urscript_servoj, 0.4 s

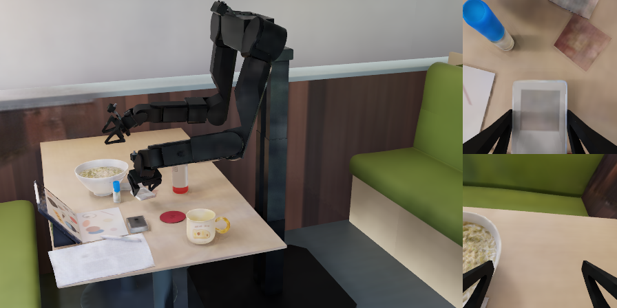R joints -6 8 0 -87 1 1 35, 613 -270 177, 85 -9 -52, -1 -99 16, 99. L joints 24 -13 -30 64 10 -52 -49, 530 76 68, 12 -40 -91, -96 -29 0, 59. Torso joints 0. Base. Camera 792 1915 879, -29 -89 -34, -95 31 0
servoj([-0.1105, 0.1424, -0.0041, -1.5103, 0.0191, 0.0113, 0.6053]) # right
rq_move(2) # right
servoj([0.4141, -0.2329, -0.5251, 1.1156, 0.1786, -0.9106, -0.8613]) # left
rq_move(105) # left
set_torso([0.000])
set_base([0.000, 0.000, 0.0000])

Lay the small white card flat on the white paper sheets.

servoj([0.3683, -0.2779, -0.4049, 1.1843, 0.2380, -0.8136, -0.9324]) # left
rq_move(208) # left
